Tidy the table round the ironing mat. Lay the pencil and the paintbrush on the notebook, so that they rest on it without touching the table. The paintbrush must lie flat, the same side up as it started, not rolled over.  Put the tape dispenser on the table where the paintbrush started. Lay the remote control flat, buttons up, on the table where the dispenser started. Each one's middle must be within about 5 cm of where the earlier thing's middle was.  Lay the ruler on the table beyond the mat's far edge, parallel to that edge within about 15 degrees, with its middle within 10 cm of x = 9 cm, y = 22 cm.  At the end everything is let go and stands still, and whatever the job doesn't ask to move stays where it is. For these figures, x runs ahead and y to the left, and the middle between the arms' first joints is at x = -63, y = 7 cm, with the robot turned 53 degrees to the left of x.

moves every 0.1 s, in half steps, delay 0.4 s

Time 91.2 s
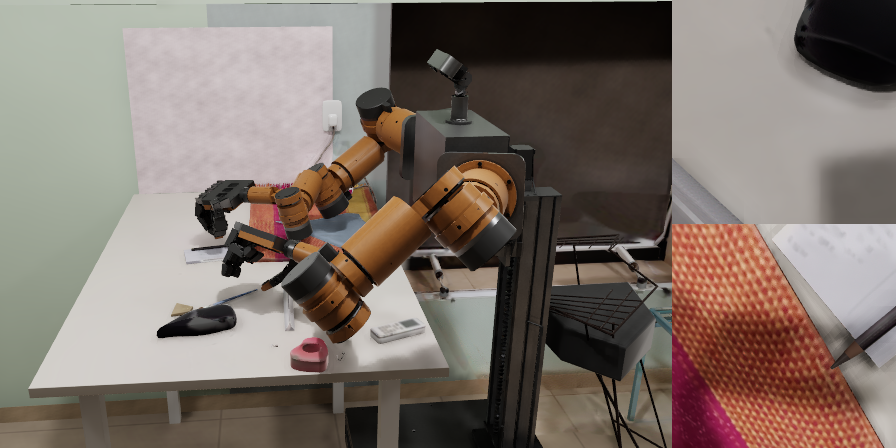C521 R402698747503600500540499408031e478664783 L439696657469594487405471512076e499663549

L494500461488520490500e502458459
L498496454488520490500e504458460
L504494448489520488500e507458459
L507490440487518487500e510456461
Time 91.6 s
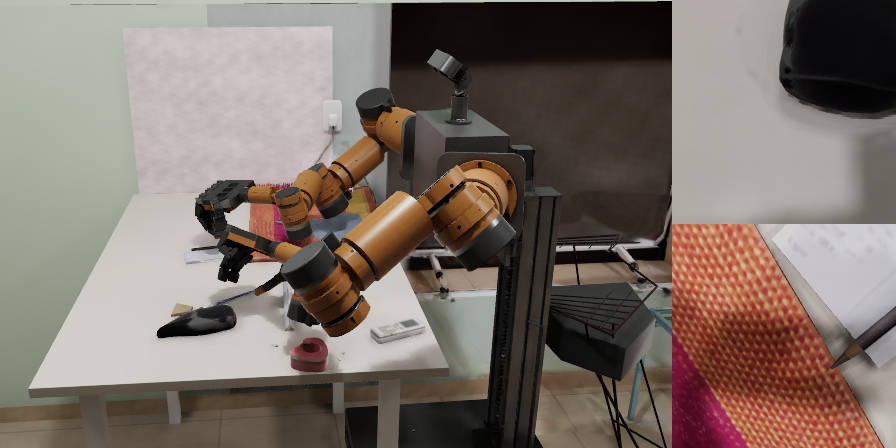C521 R402698747503600500540499408031e478664783 L437698654473595484407478530076e498656541

L510488435487516487500e511456464
L514484433488516485500e512458465
L521480433488516485500e514460466
L523476430489514488500e516460467
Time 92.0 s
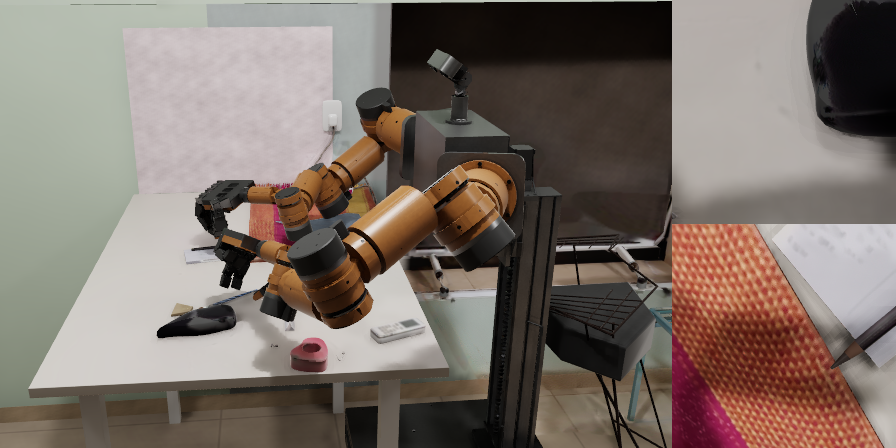C521 R402698747503600500540499408031e478664783 L439697643480596479412492548076e500646531

L527476427488514485500e519460470
L531472425488514485500e518462471
L533468426490512486500e520464472
L534470427490510486500e522466473
